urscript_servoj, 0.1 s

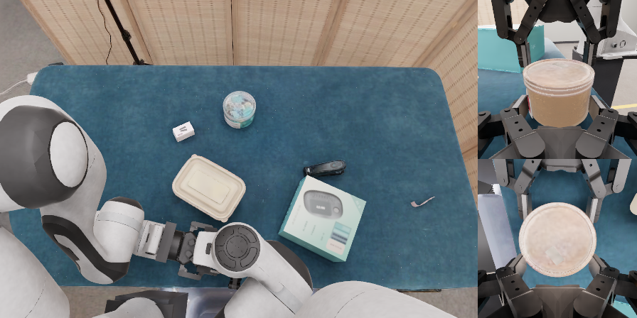R joints 48 -7 8 -171 3 164 -76, 180 6 58, 0 -1 -100, 100 -9 0, 76. L joints 8 31 -1 -160 -78 108 147, 186 58 24, -14 -96 -24, -99 14 0, 73. Camera 143 3 845, 36 2 -93, 6 -100 0
servoj([0.8366, -0.1237, 0.1397, -2.9902, 0.0442, 2.8570, -1.3347]) # right
rq_move(26) # right
servoj([0.1462, 0.5485, -0.0227, -2.7993, -1.3568, 1.8782, 2.5662]) # left
rq_move(36) # left

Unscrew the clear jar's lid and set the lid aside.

servoj([0.8486, -0.1940, 0.1269, -2.9952, 0.0406, 2.7988, -1.4111]) # right
rq_move(145) # right
servoj([0.1480, 0.5629, -0.0196, -2.7927, -1.3475, 1.8753, 2.5659]) # left
rq_move(155) # left
